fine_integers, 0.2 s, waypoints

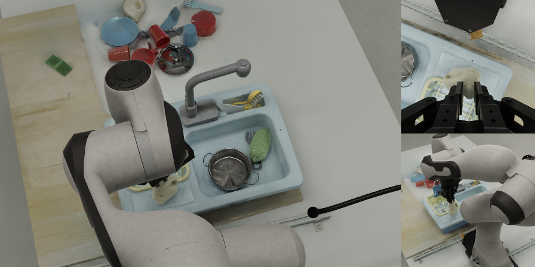R 232 64 229, -8 -6 -100, -38 93 -2, 13. Camera -243 109 1294, 45 -12 -88, -26 -96 0
23179,6442,22872,5826,-29929,590,1254

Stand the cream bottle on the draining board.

23535,7544,22854,5526,-29967,380,30
